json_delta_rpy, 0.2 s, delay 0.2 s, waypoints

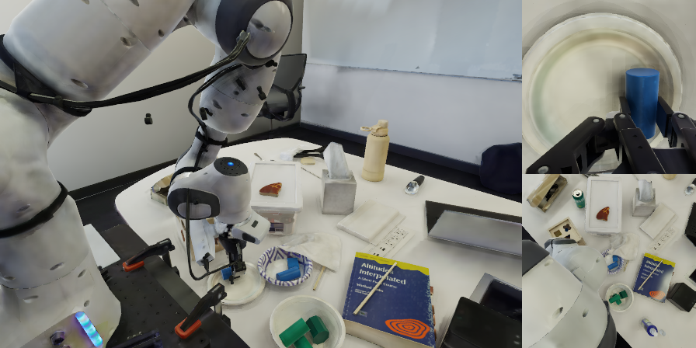R 369 46 24, 8 15 -99, 43 88 17, 29. Camera -21 -459 622, 63 64 -44, 70 -71 -2

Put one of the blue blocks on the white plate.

{"arm": {"rotation": {"roll": 0.1, "pitch": 0.1, "yaw": -0.5}, "grip": 0.41}}
